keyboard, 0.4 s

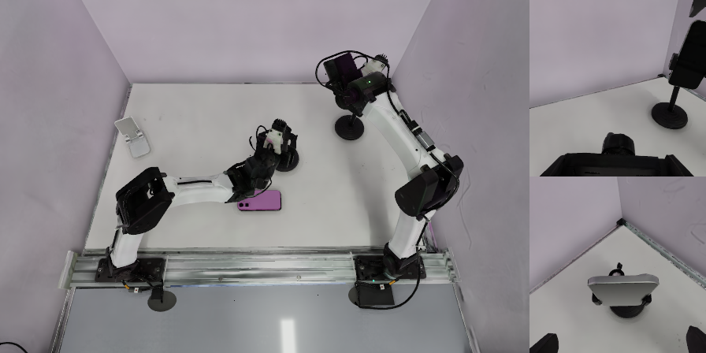R 271 651 601, 43 62 65, 76 14 -64, 95. L 50 738 513, 43 11 90, 90 1 -43, 71. Camera 948, -1 89 45, 100 1 0

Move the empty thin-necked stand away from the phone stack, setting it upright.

L> a12 r13 w53 q8 l1 x41
